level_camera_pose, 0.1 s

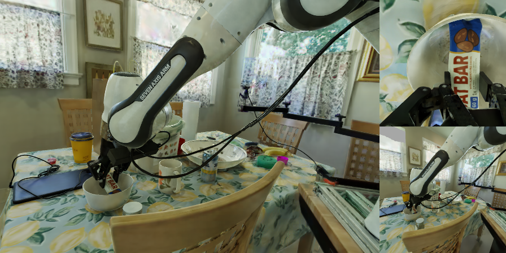R -231 318 578, -21 96 19, -64 2 -77, 39. Camera 384, 2 21 98, 100 -7 0
R442579394479596519436502423039

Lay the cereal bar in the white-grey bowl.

R441582395477595519436500423000
